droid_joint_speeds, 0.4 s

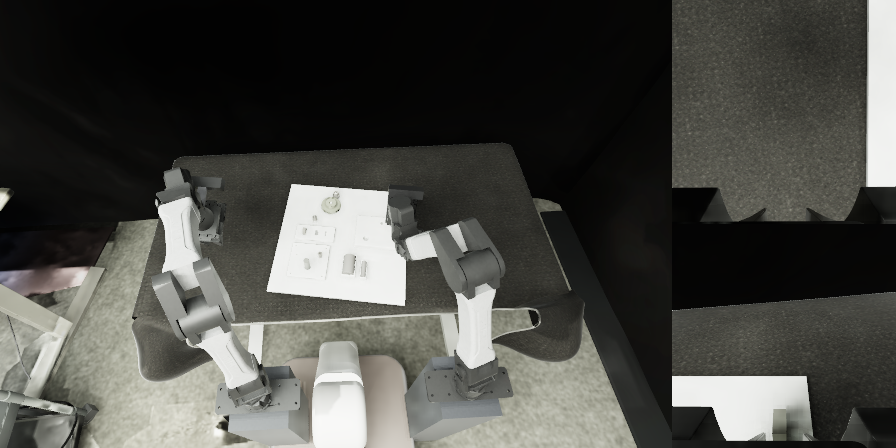R joints 18 119 57 38 26 11, 504 -154 32, 92 -15 -37, -17 -99 -1, 32. L joints 19 103 90 -58 10 26, 359 365 138, 37 -5 -93, -14 -99 0, 33. Camera -164 48 996, 55 -1 -84, -5 -100 -3

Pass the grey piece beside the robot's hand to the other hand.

[0.00, 0.00, 0.01, 0.00, 0.00, 0.00, 0.55, 0.00, 0.00, 0.00, 0.00, 0.00, 0.00, 0.55]
